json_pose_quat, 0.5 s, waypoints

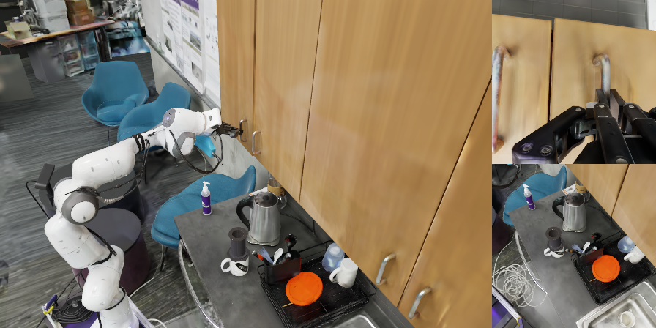R 669 -38 606, 87 -16 -47, 18 98 -1, 11. Camera -252 -939 1341, 60 56 -57, 68 -73 0
{"arm": {"position": [0.669, -0.038, 0.606], "rotation": [0.514, 0.073, 0.853, -0.051], "gripper": 0.011}}

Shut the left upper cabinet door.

{"arm": {"position": [0.676, -0.040, 0.606], "rotation": [0.515, 0.072, 0.853, -0.044], "gripper": 0.004}}
